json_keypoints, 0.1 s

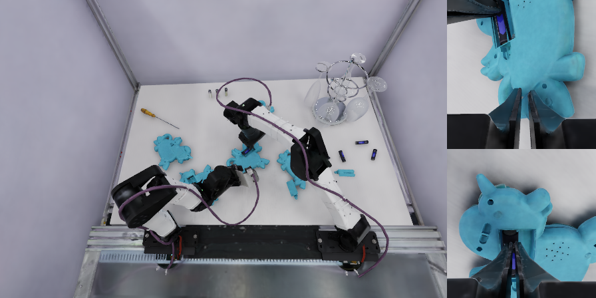R 358 15 42, 19 -26 -95, -76 -65 3, 3. L 262 78 46, 72 -54 -44, -67 -37 -65, 7. Camera -152 50 934, 48 8 -87, 4 -100 -6
{"right": {"points": [334.8, 46.7, 155.6, 366.9, 22.7, 41.9, 349.3, 7.5, 42.5]}, "left": {"points": [176.2, 142.5, 98.0, 253.4, 72.7, 36.8, 271.4, 82.5, 54.2]}}

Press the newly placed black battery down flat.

{"right": {"points": [332.4, 47.6, 122.5, 356.0, 19.7, 7.6, 338.8, 4.9, 9.9]}, "left": {"points": [169.2, 149.4, 85.2, 240.4, 84.6, 12.3, 260.2, 93.1, 29.2]}}
